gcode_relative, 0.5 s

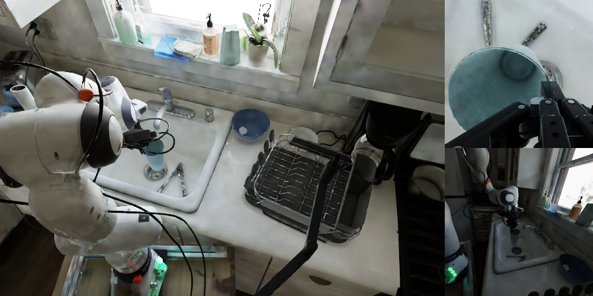R 402 34 109, 0 -12 -99, -20 97 -12, 3. Camera -277 -283 1014, 61 0 -79, 1 -100 0

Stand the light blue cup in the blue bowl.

G91 G1 X6.4 Y-64.6 Z24.4 A-0.5 B0.7 C0.8 S0.0
